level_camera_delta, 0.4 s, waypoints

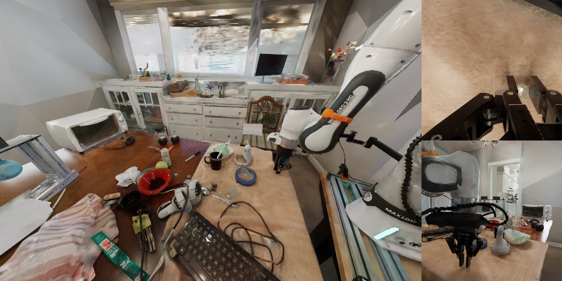R 361 490 493, 1 100 0, 7 0 -100, 17. Camera 518, 0 52 85, 100 0 0

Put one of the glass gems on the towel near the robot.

R500506503500500501519
